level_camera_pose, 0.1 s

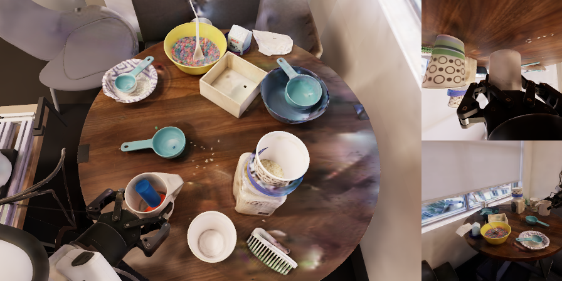R -109 530 147, 45 46 77, -87 3 49, 80. Camera 619, 1 89 46, 100 -1 0
R473633287545546577413503549080

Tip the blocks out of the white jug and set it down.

R479621297540559570410509544039
